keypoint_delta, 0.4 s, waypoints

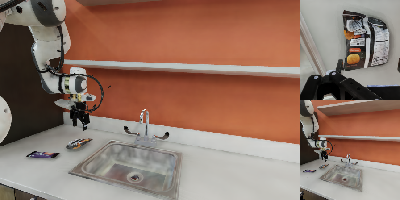R -394 320 817, -1 100 4, -86 -3 52, 87. Camera 436, 1 16 99, 100 -5 0

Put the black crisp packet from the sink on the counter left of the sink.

R501488483501499489494501495
